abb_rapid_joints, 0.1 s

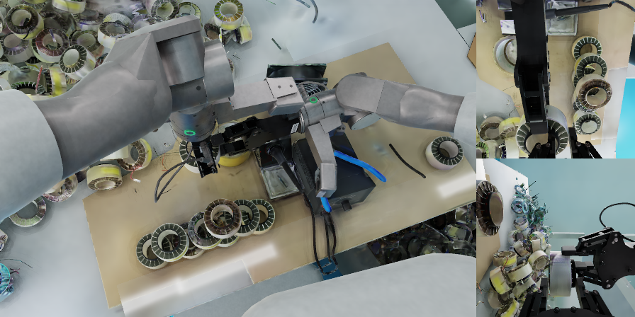R joints 63 52 -95 -86 -48 -43 -40, 380 -11 195, -1 100 0, 1 0 100, 37. L joints -134 8 129 -100 -87 51 -40, 355 23 206, -1 0 -100, -100 0 1, 17. Camera 107 50 832, 35 -12 -93, -33 -95 0
T_ROB_R: MoveAbsJ [63.0,51.8,-95.0,-86.5,-48.3,-43.1,-39.6], vmax, fine, tool0;
T_ROB_R: g_MoveTo 37.1;
T_ROB_L: MoveAbsJ [-133.7,8.4,128.9,-100.0,-87.2,51.3,-39.6], vmax, fine, tool0;
T_ROB_L: g_MoveTo 17.2;

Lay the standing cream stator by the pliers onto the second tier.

T_ROB_R: g_MoveTo 51.7;
T_ROB_L: MoveAbsJ [-133.6,8.4,128.9,-100.0,-87.2,51.3,-39.6], vmax, fine, tool0;
T_ROB_L: g_MoveTo 0.0;
